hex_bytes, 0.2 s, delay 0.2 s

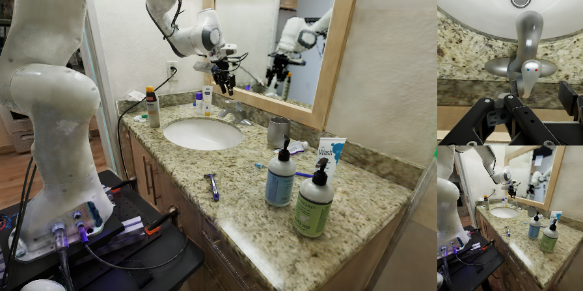R 45 240 1059, 27 94 19, -59 1 81, 51. Camera 400, 1 44 90, 100 -1 0

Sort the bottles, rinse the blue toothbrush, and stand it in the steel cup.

8597FF8DE8008008006A0
